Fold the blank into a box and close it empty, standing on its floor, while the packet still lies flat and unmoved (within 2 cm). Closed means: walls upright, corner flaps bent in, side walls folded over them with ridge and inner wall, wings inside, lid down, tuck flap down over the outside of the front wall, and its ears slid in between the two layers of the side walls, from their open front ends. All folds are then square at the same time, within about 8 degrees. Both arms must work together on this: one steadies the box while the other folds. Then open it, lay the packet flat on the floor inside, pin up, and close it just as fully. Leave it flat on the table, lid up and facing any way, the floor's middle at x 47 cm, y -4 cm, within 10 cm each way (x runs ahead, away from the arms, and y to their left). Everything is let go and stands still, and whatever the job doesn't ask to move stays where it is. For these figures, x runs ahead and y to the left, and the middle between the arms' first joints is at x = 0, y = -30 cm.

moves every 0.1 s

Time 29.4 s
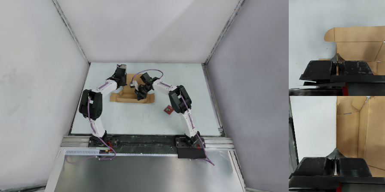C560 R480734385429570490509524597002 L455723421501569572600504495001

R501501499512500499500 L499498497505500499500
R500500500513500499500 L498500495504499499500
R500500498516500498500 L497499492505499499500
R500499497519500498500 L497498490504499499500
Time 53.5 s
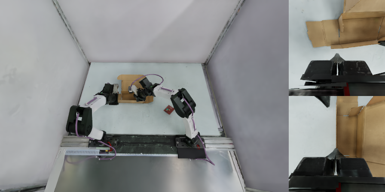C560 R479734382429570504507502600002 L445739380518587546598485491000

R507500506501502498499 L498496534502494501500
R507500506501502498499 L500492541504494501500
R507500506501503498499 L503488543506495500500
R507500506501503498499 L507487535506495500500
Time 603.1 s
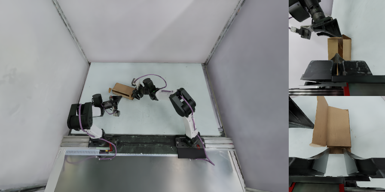C560 R473729398417544534539503592054 L456725382589521540489596474000

L496502496503499500500
L498506500504500499500
L500510504503501498500
L501516507502502498500
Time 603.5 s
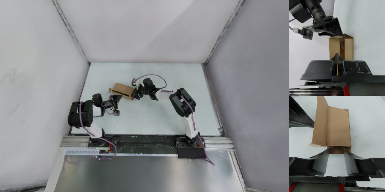C560 R473729398417544534539503592054 L457725384590518540490597478000

L501514508502502498500
L500506509503501498500
L500503508503501499500
L500505505
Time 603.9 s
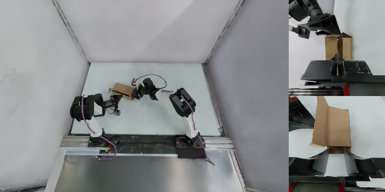C560 R473729398417544534539503592054 L457728387591516539491598480000

L501509504499501499500
L501512503497501499500
L502513503497501499500
L502510501
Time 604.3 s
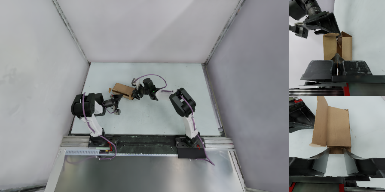C560 R473729398417544534539503592054 L457729388591516538491598480000

L501508499
L500506498
L500505498
L500506498
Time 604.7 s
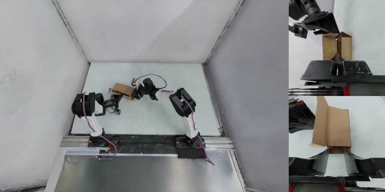C560 R473729398417544534539503592054 L457730389591516538491598480000

L500506498
L500505498
L500504498
L500503498
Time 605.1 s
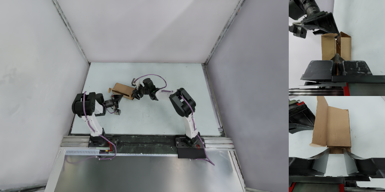C560 R473729398417544534539503592054 L457731388591516538492598480000

L500502498
L500502498
L500501498
L500501498
L500501498
L500501498
L500501499
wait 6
L501501503
L502502507
L503502510
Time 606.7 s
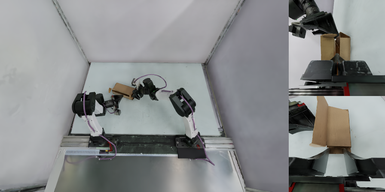C560 R473729398417544534539503592054 L458732388591516537492597477000

L504502513
L503499517
L503497520503499501500
L503497520503499501500
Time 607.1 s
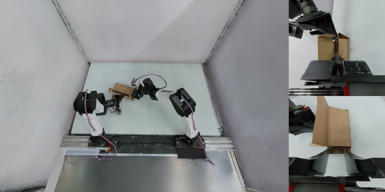C560 R473729398417544534539503592054 L459733389592516535492597476000

L503497520503499501500
L501499516502498501500
L499500513
L498497510500497501500
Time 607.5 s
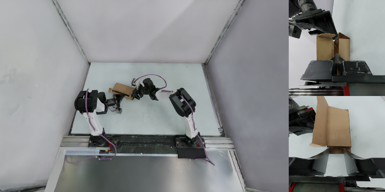C560 R473729398417544534539503592054 L460734391593516534493597475000

L498494510499497502500
L499491509497498502500
L500487509496499503500
L501483510496500503500
